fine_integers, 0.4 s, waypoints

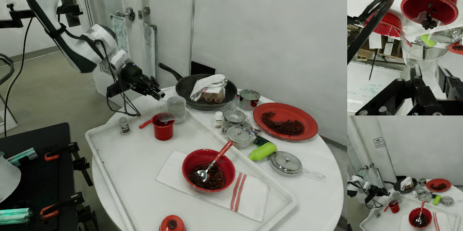R 532 125 180, 51 -77 -38, 77 61 -21, 24. Camera 308 -486 587, 33 72 -61, 91 -42 0
53154,12548,18005,7637,19029,-7816,2371

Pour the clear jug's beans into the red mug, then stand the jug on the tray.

52579,12664,18143,7284,17908,-8432,2
